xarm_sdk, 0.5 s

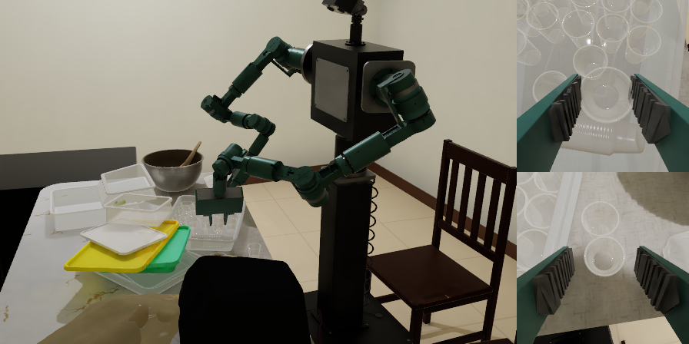R 318 -282 66, 54 -15 -83, -26 -96 0, 55. L 436 0 81, -11 -55 -83, -98 20 0, 41. Camera 902 1676 888, -32 -88 -34, -94 34 0
right.set_servo_cartesian([317.9, -281.9, 65.8, -180.0, -33.8, -15.2])
right.set_gripper_position(582)
left.set_servo_cartesian([435.9, 0.0, 80.9, -179.8, -33.8, -101.5])
left.set_gripper_position(438)

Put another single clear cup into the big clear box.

right.set_servo_cartesian([318.6, -282.9, 45.7, -180.1, -33.7, -15.2])
right.set_gripper_position(586)
left.set_servo_cartesian([439.3, 1.3, 53.8, -179.8, -33.6, -101.3])
left.set_gripper_position(416)
